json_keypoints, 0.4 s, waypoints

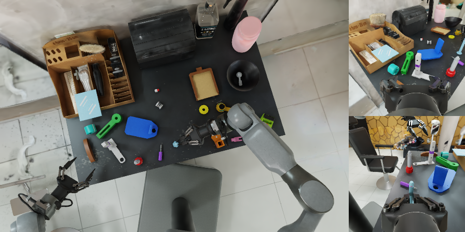R 435 95 59, -45 71 -55, 84 54 1, 12. L 297 457 127, 75 -30 -59, -38 -93 -2, 89. Camera 421 114 1150, 12 1 -99, 14 -99 1
{"right": {"points": [488.3, 9.9, 125.1, 421.3, 86.2, 59.2, 447.8, 103.3, 59.7]}, "left": {"points": [207.4, 492.3, 197.6, 276.8, 406.2, 125.7, 318.1, 507.5, 127.6]}}

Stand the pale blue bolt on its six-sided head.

{"right": {"points": [488.6, 8.6, 120.1, 426.4, 87.5, 53.7, 443.2, 98.3, 53.9]}}
